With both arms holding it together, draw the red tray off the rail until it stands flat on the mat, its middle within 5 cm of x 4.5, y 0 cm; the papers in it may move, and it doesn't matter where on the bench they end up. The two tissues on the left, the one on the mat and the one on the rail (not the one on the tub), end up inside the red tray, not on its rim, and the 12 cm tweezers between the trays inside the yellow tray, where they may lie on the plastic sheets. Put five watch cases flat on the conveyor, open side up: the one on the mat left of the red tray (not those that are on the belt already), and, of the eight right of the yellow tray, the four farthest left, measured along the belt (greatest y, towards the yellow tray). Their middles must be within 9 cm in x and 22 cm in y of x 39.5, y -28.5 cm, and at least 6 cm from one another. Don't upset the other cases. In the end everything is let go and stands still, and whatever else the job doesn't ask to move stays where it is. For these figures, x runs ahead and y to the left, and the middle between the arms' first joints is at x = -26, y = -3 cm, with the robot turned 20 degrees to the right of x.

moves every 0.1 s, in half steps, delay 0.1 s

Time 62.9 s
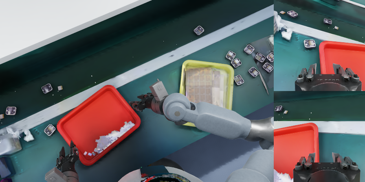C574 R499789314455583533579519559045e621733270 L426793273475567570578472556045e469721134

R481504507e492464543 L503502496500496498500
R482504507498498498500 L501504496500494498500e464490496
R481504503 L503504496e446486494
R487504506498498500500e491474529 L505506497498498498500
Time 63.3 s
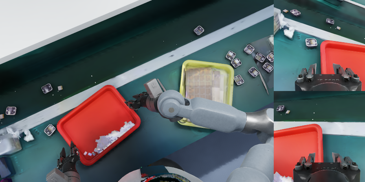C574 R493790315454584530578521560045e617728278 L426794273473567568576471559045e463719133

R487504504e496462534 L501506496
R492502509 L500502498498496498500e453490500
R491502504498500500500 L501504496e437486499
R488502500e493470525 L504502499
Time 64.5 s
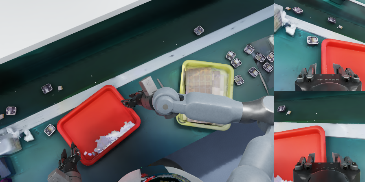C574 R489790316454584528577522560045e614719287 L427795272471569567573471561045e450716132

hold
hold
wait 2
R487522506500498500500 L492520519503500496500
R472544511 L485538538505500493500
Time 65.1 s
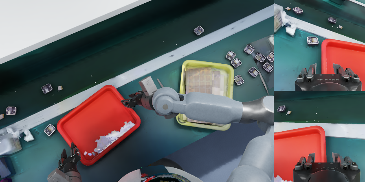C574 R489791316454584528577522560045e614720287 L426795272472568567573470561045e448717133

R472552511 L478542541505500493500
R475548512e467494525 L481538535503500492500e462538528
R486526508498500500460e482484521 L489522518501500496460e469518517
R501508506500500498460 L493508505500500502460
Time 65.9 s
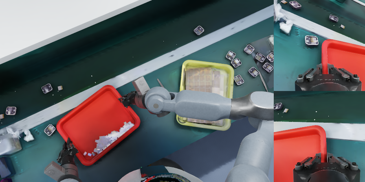C574 R483800319454584528577522560015e608721291 L423803280475568569571465561015e443725138

R529500487500508500490 L519500508500508498490
R555500477500516500490 L534498512502516500490
R538500480500510500490 L525500507500512500490
R535502476500510502490 L526502505500512500490
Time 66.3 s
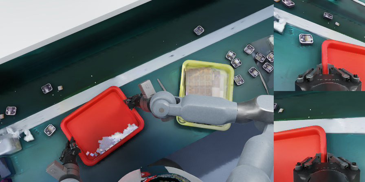C574 R489800317456584531581522555015e613720287 L427803281480568571575464556015e441725139

R552502471500514502490e544492469 L535502508500518500490
R540504473498510500490e532492479 L530506503500514500490
R524502478498506500490 L516504501500508500490
R524502478500508500490 L516504503500508500490
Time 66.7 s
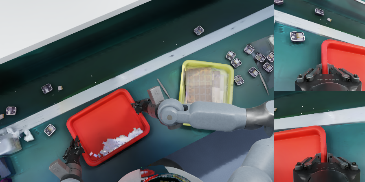C574 R497801313459584534585522548015e619719283 L432804282486567573580464549015e437724139

R517502483500506500524 L512504500500506500525
R504500491500500500524 L504502499500502500525
R499500496500498500520 L500502498500500500520
R502502500500500500506 L498502498498500502506
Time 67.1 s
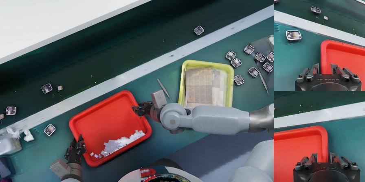C574 R499801310459584535586523546035e621720281 L435804283489567573581463546035e436724140

hold
R504502503
hold
R509480506501500496500 L489474496497492504500
R517460509501500492500 L477450492493486507500
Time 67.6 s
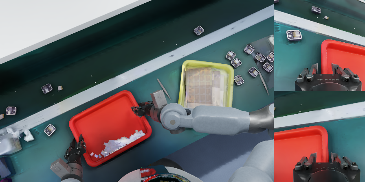C574 R500801310460585535586522546038e622719281 L434804282487568572581465548038e436724140

R527448521504498491490 L461448493492484509515
R538456523504498489490 L444458496494482511515
R544464526506500489493 L440470493494482509510
R544480524504498489500 L438486495492484509500e481518517
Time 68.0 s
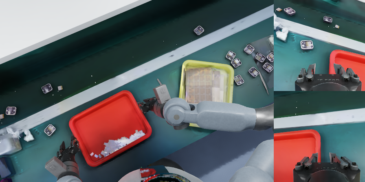C574 R507793314467587536587514547029e624714282 L424796279474571565576474559051e439727140

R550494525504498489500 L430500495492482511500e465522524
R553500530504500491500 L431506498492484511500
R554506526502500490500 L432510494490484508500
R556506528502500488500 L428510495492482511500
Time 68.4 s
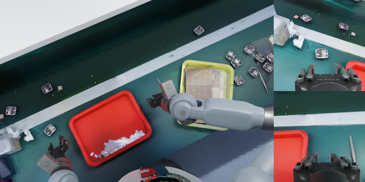C574 R518792319473589538588507548029e628709280 L410795278461573557570483569052e435731145

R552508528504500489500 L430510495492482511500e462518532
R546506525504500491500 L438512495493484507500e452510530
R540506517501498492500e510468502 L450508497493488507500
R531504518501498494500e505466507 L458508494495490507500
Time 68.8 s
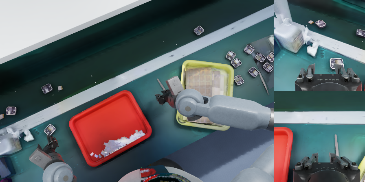C574 R528794323479590539588499548029e631706278 L396797276450573548562491578052e430736150

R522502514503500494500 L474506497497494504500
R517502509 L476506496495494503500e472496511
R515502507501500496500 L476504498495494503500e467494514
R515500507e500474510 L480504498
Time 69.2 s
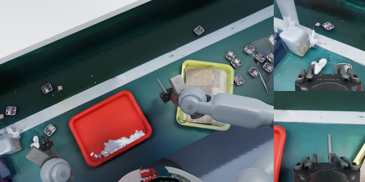C574 R532794325482590540587496549029e632702278 L391798275446572543558495581052e427737153

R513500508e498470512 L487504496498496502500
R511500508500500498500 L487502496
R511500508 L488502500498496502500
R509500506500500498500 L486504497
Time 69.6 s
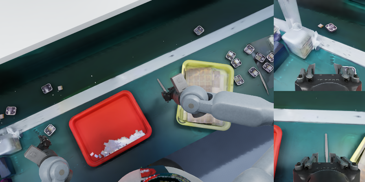C574 R534795327483590540587495549029e632698279 L387798275444572541556497583052e425737155

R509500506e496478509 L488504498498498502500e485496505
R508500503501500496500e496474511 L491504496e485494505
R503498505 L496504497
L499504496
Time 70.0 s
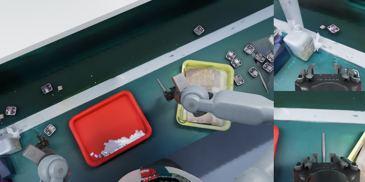C574 R536795327485590540587493549029e632695280 L385798275443572540555498583052e423737156

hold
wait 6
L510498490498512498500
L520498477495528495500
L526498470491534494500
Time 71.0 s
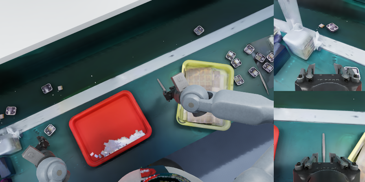C574 R536795327485590540587493549029e632695280 L386799274447573542561498580052e422732153

L524496470491534494500e459390458
L524496470493534495500e459382466
L525496466493532495500
L525498466492524497500
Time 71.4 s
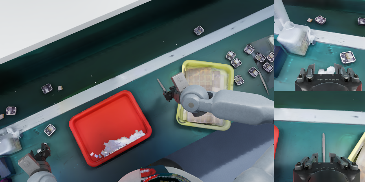C574 R536795327485590540587493549029e632695280 L392798268462578550578498562052e415711145

L521498471496516499500e486428487
L520498477498512498500e483434495
L516498480496512499500
L511498486498508500500
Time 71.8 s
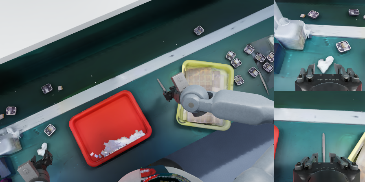C574 R536795327485590540587493549029e632695280 L396798263469580552585498552052e413697142

L512498490498506498500
L510498490498506500500e489470502
L510498492e487468506
L510500492498506500500
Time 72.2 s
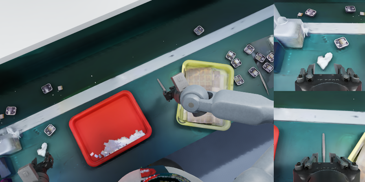C574 R536795327485590540587493549029e632695280 L398798261472580552587499549052e413692141

L509498494498506498500
L507498493
L505500497
Le496492501
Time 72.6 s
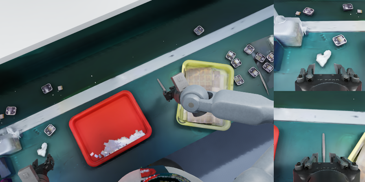C574 R536795327485590540587493549029e632695280 L399798260474581552589498546052e412689141

Le495492503
hold
hold
hold
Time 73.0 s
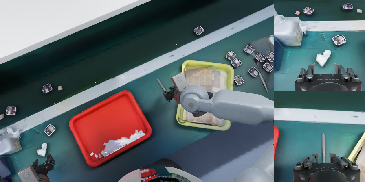C574 R536795327485590540587493549029e632695280 L400798260474581552589498546052e411688142

R496524509 L489522514500502500507
R491548519 L479546529502502500507
R494548513 L477544526502500500505
R498536512 L481536517
R496530511 L483532517
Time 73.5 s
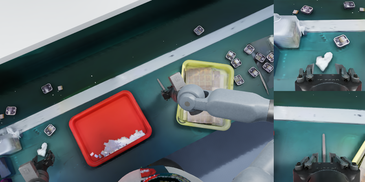C574 R535802331485590541587492549029e629698283 L397805264475581554589498545058e406693146

R499520506500500500472e492496509 L488520510498500502460
R500508500500500502472e497490506 L496506501498500502460
R500498500500498502483 L502502500500500500460
R500500498500500500494 L502502500500500498464
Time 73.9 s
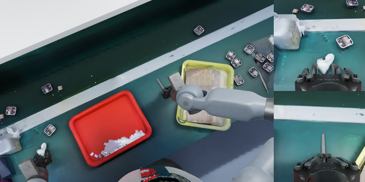C574 R534805332484590541587493549007e627698285 L395808266474581553589499545037e403696149

R502500500500500498494 L500502500500500500464
R498500498500500500494 L498502498500500500465
R502472500 L504470499
R508442503 L510440500
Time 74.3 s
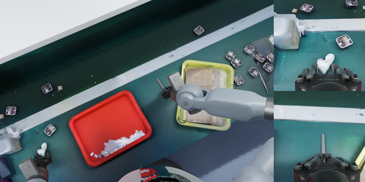C574 R534804331485590540587493549007e628697285 L395807266474581553589498545037e404695149

R508420512 L517424505
R507420507 L518422503
R503452505 L511452504
R499484504 L505484505e498488502
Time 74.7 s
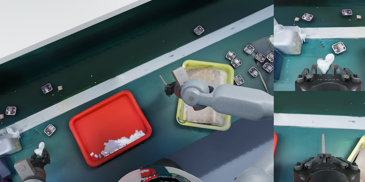C574 R536792332485590540587493548007e631692282 L397795266474581553589498546036e408691144

Le493490505
hold
hold
hold
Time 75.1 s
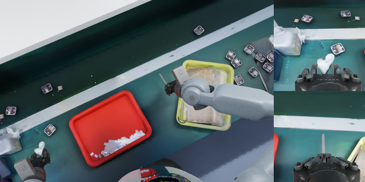C574 R536790333484590541587493549007e632691281 L398793266475581553589498545036e407690145

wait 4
R525500498 L528500513496504499490
R549500499 L556500526491510496490
R555500502500504500494 L563496532491512494490e438502560
R550498503 L557496531492510497490e432496573
R555498502500502500494e527474464 L562500530490512498490
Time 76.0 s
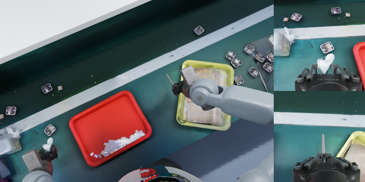C574 R544790332485590541588493548007e636690276 L406793270479584550591498542036e400691152

R561498501e527472462 L567500533491512496490
R560496505502504500494 L567496535491512496490
R560498503 L565496534491512496490
R559498501500504500494 L565496536491512496490
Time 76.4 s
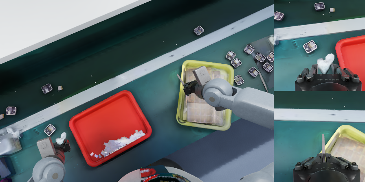C574 R557790332486590541588493546007e642685267 L421793276485589543594499534036e384691176

R560498503 L563500534490512498490e450450664
R560500505502504500494 L559502535490512498490
R562504503 L557504533490512498469
R558512502 L553514534494510501469
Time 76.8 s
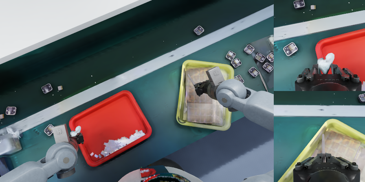C574 R569790332487590542589493544007e647684258 L436794282492593537597498526033e376682210

R560520503500504500494e511490474 L551526532496508501469e523468651
R558524502e508490479 L550534525494506499490e530492623
R540534505 L533550518
R523546506 L516564513
